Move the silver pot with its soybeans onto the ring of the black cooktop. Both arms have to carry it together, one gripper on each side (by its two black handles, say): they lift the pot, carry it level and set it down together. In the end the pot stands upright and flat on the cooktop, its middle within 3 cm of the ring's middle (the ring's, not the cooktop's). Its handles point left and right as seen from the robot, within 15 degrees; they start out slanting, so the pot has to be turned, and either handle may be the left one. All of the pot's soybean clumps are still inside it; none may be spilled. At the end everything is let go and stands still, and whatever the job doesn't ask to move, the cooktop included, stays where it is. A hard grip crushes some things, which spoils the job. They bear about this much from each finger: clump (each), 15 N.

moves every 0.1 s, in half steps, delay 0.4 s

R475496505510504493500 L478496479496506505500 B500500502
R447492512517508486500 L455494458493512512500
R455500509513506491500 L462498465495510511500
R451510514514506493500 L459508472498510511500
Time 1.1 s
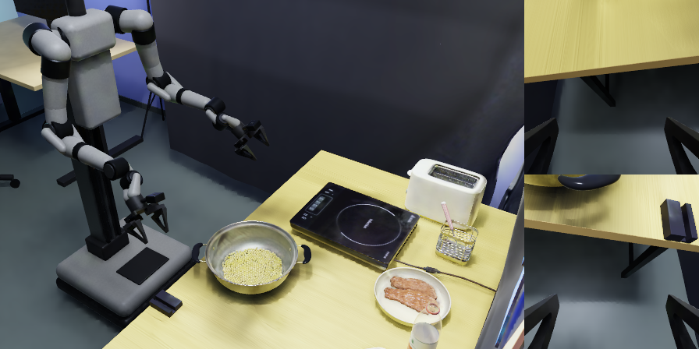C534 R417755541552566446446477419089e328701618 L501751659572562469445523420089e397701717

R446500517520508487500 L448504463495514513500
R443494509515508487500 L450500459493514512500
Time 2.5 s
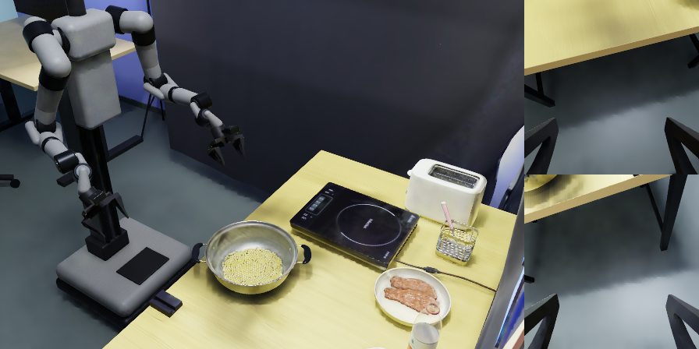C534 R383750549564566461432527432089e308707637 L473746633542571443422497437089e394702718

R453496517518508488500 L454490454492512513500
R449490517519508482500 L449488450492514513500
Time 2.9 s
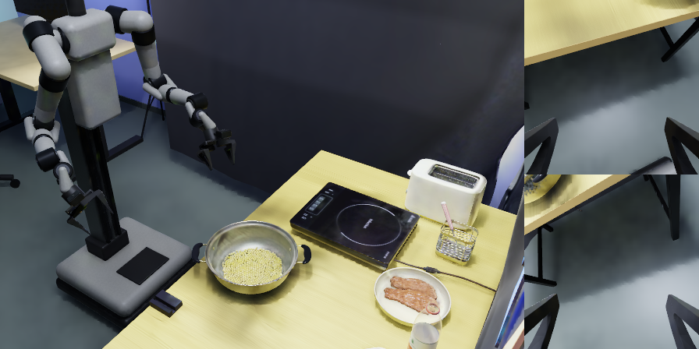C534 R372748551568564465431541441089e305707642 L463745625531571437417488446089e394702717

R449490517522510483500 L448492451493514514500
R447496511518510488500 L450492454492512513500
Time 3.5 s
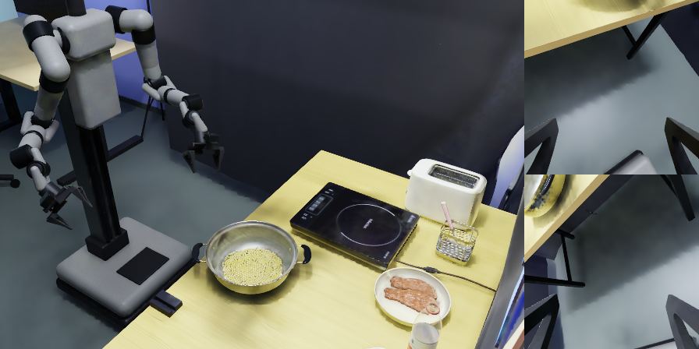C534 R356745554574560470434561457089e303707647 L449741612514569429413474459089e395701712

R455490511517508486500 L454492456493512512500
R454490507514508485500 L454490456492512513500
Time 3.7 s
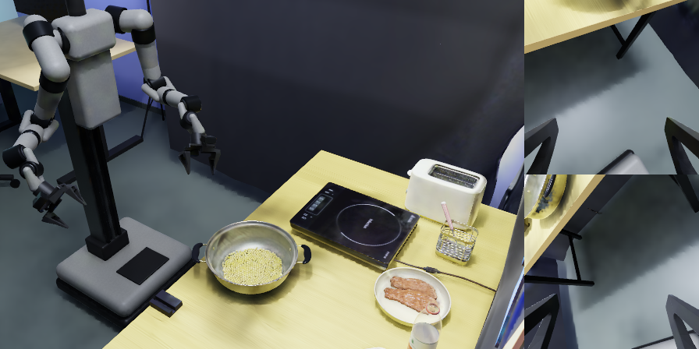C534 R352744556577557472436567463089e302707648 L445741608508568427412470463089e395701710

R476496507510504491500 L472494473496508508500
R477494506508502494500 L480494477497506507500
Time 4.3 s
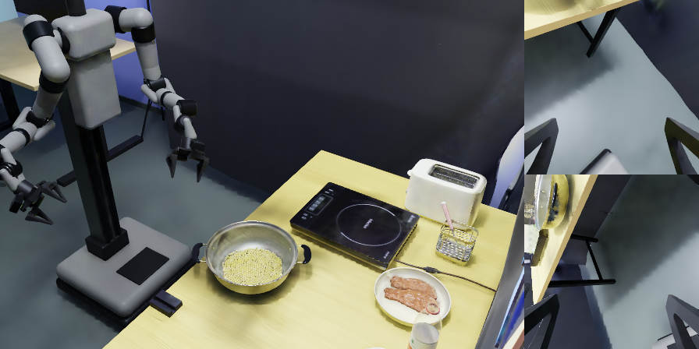C534 R338743560581552474442579480089e300705649 L434739598493564424412460474089e396700705

R484496501505502497500 L484494484498504504500
R488494501505502497500 L486494483496504505500
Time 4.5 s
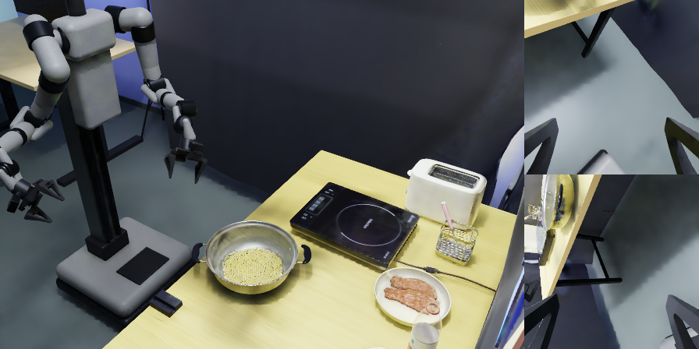C534 R337742560583550475445582483089e298705648 L432739596490563423413458476089e396700704

R487494499504502495500 L483496482496504505500
R487494499e479492497 L484496484498504504500
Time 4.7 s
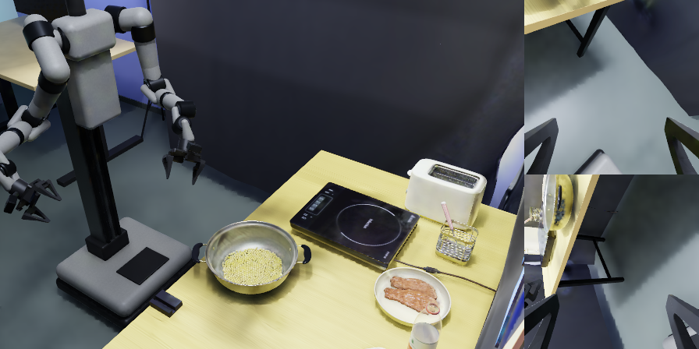C534 R334743561583550475446583485089e297704648 L430739595488563423413456478089e396700703

R493494500e480492499 L489494488
R494500499 L494494492
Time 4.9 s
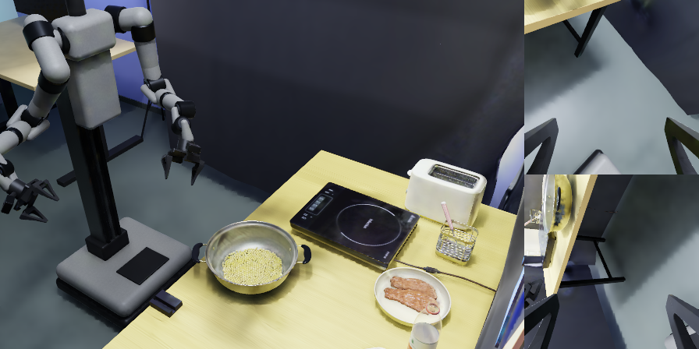C534 R332743561583550475446583488089e296704648 L429738594486562423413455480089e396699702

L496498493
L494498494
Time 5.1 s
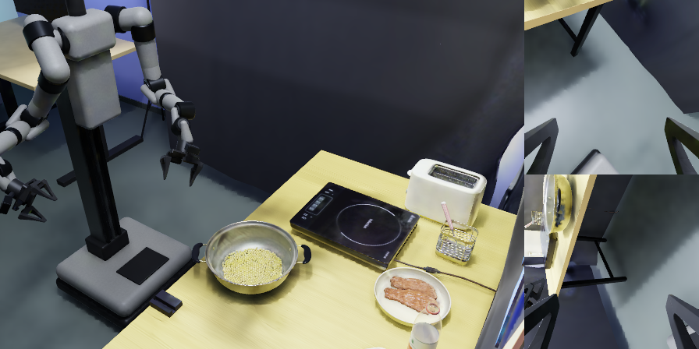C534 R332742561584549475448584489089e295704648 L428739593485562423413454480089e396699702

L494498494
L497498495
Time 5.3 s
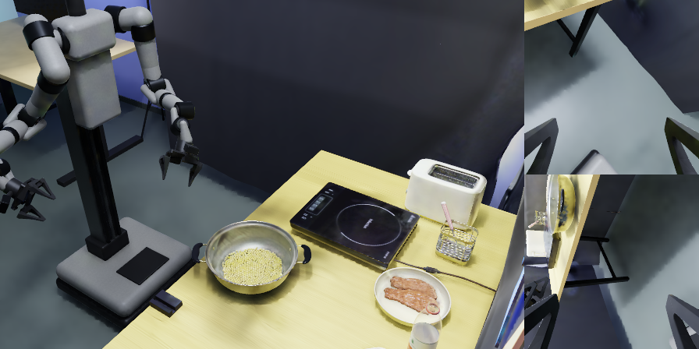C534 R331742561584548475448585489089e294703648 L427738592484562423413454481089e397699702

L498498497
hold
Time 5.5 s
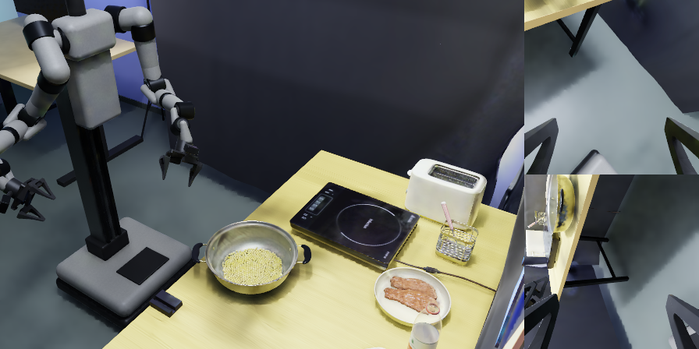C534 R331742561584548475448585489089e294703648 L427738592484562423413454481089e397699701

hold
hold
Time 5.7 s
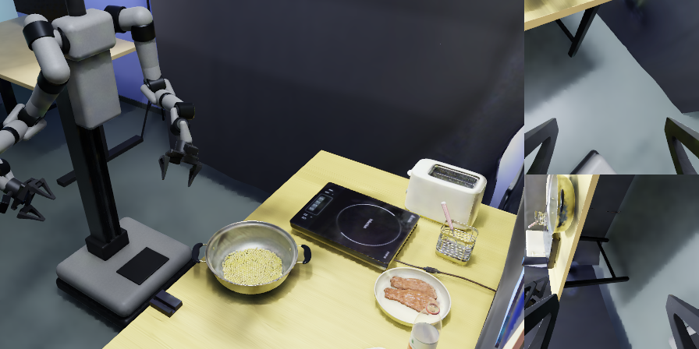C534 R331741561584548475448585489089e294703648 L427738592484562423413454481089e396699701

B504502498
B509504497
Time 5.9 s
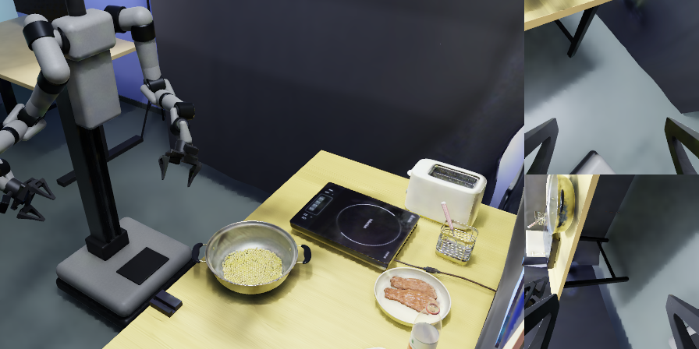C534 R331742561584548475448585489089e294703648 L427738592484561423413454481089e397699701

B513506497
B516508497
B517509496
B518510496
B518510496
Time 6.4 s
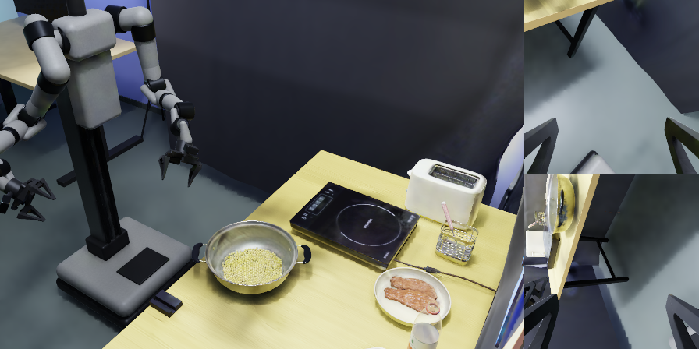C534 R331742561584548475448585489089e294703648 L427738591483561423413454482089e397699701

B518510496
B518509496
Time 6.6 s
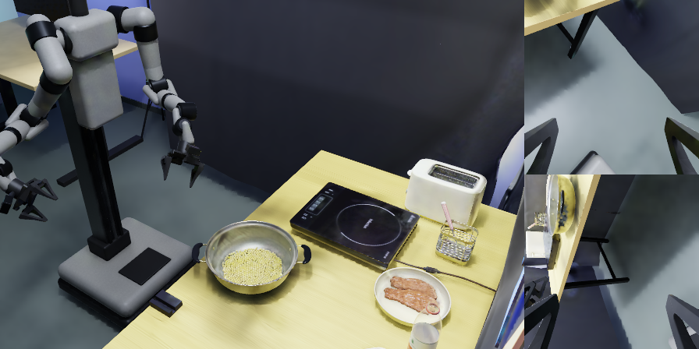C534 R333742560584548475448585489089e296703648 L429738590483561423413454482089e399699700

B518509496
B518509496
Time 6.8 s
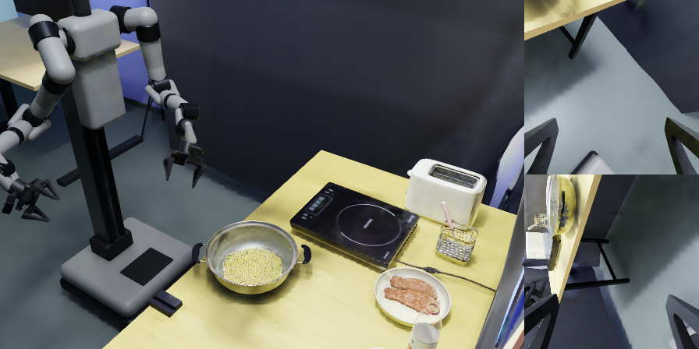C534 R335742560584548474448585489089e299703648 L431738590483561423413454482089e402699700

B518509496
B518510496
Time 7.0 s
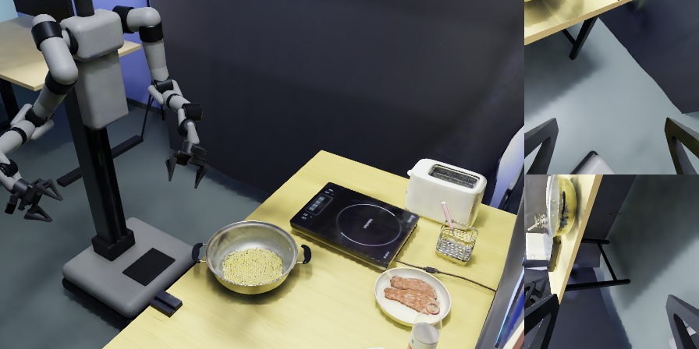C534 R337742560584548474448585489089e301703647 L434738589483561423413454483089e405699699

B518510496
B517510496
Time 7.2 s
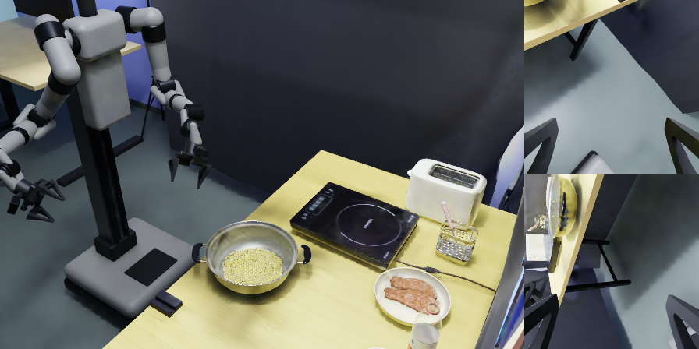C534 R339742560583548474448585489089e304703647 L436738588482561423413454483089e407699698

B517510496
B517509496
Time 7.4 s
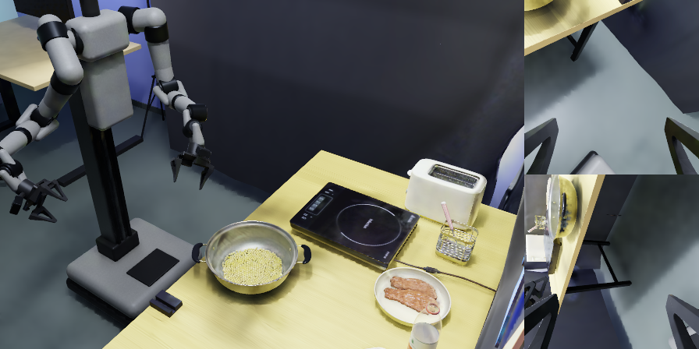C534 R341742559583548473448585490089e306703647 L438738587482561423413454483089e410699698

B518509496
B518509496
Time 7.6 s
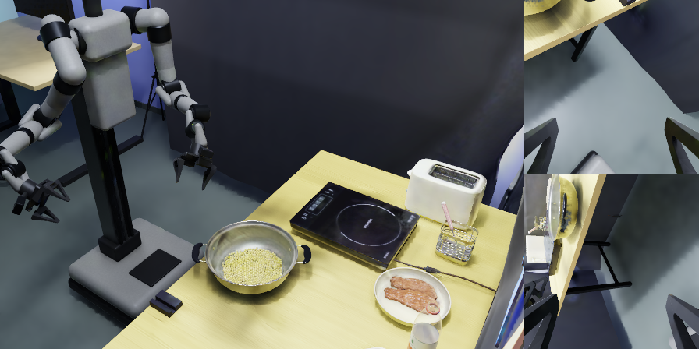C534 R343742559583548473448585490089e308703647 L440738587482561423413454484089e413699697

B518509496
B518510496
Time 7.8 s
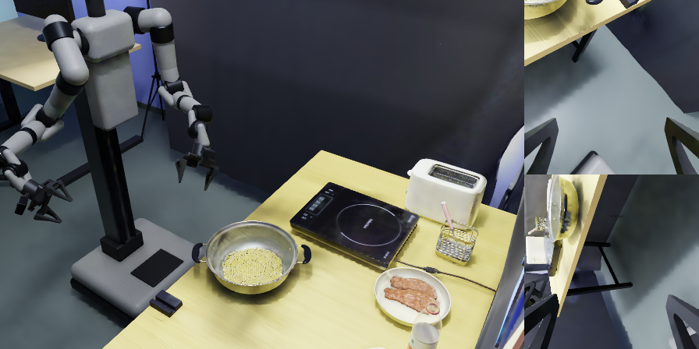C534 R345742559583548473448585490089e311703647 L442738586481561423413454484089e415699697

B518510496
B518510496
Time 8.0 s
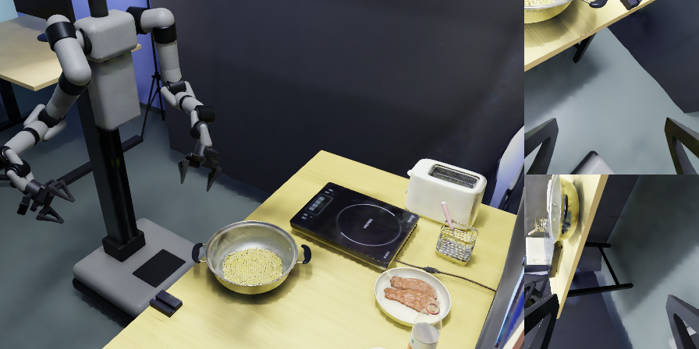C534 R347742558583548472448585490089e313703646 L444738585481561423413454485089e418699696

B518509497
B518509496
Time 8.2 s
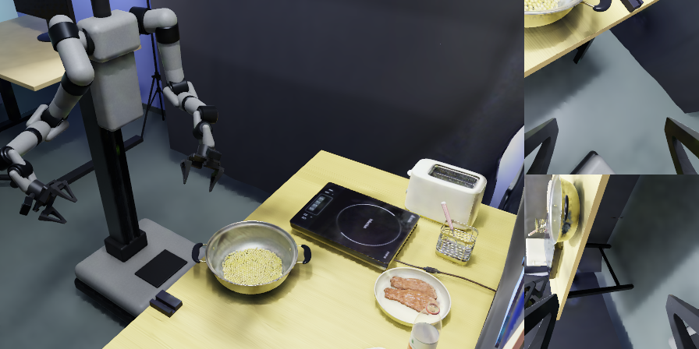C534 R349742558583548472447585491089e315703646 L446738584481561423413454485089e420699695

B517509496
B517510496
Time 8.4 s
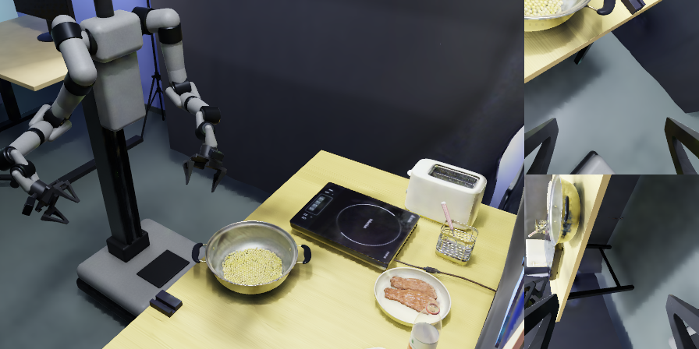C534 R351742557583548472447585491089e318703646 L448738584480561423413454485089e423699694

B517510496
B518510496
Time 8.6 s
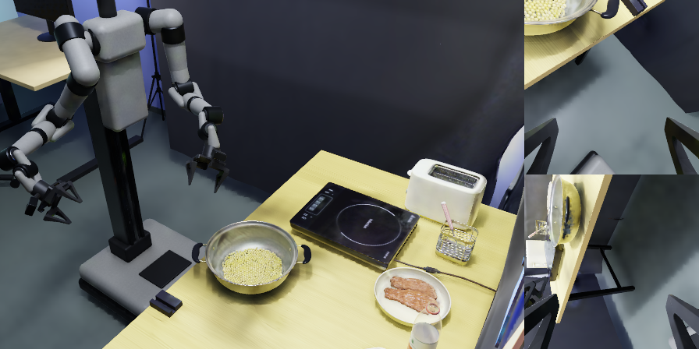C534 R354742557583548471447585491089e320703646 L451738583480561424413454486089e425699694

B518509496
B518509496
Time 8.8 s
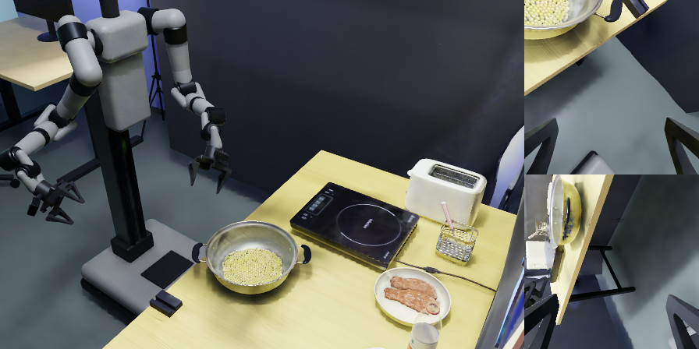C534 R355742556583548471447585491089e323703645 L453738582480561424413454486089e428699693

B518509496
B518509496
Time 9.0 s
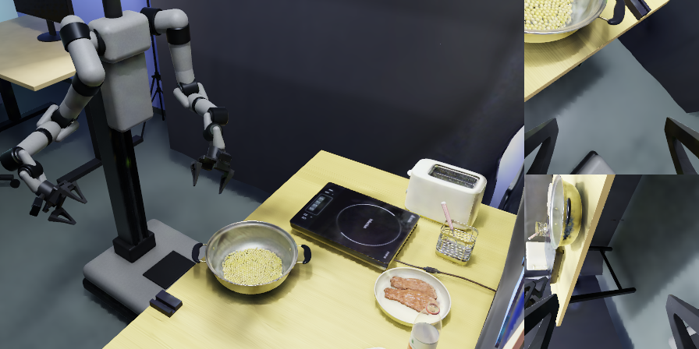C534 R357742556582548471447585491089e325703645 L455738581479561424412454486089e430699692

B518510496
B517510496
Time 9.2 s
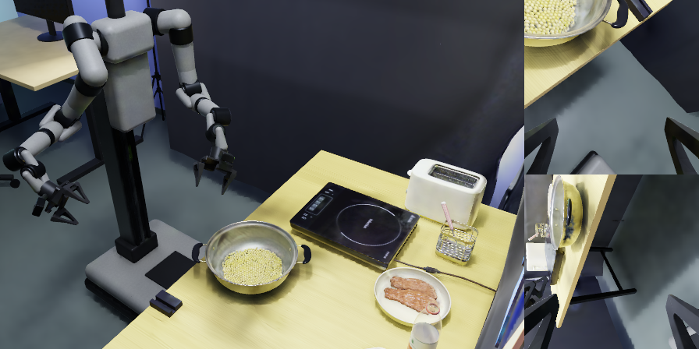C534 R360742556582548470447585492089e328703645 L457738580479561424412454487089e434699691

B517510496
B517510496
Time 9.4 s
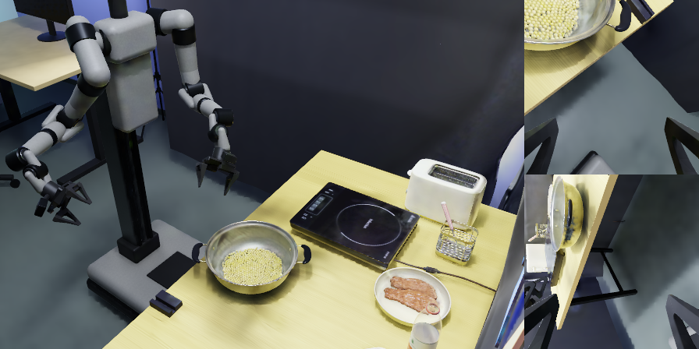C534 R362742555582548470447585492089e330703644 L460738579479561424412454487089e436699691

B518509496
B518509496
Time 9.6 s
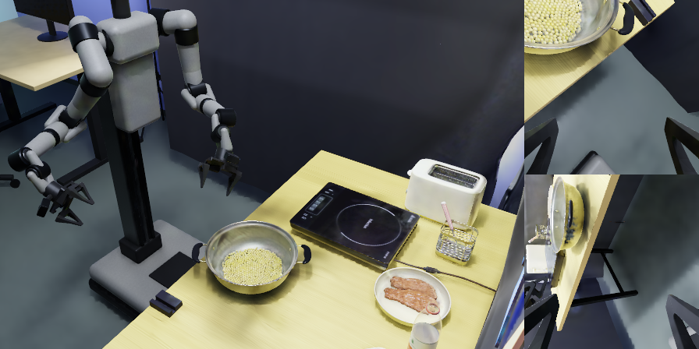C534 R363742555582548469447585492089e332703644 L461738579478561424412454488089e438699690

B518509496
B518510496
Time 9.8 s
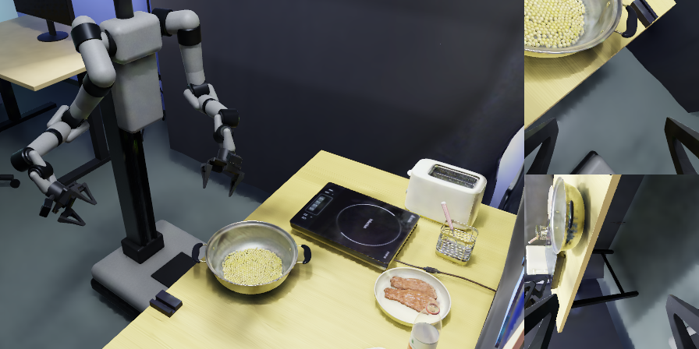C534 R365742554582548469447585492089e334703644 L463738578478561424412454488089e441699689

B518510496
B518510496
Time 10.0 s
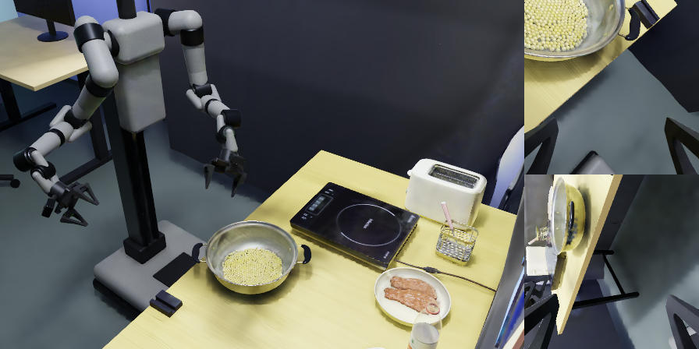C534 R367742554582548469447585493089e337703644 L465738577478561424412454488089e443699689

B518510497
B517509497
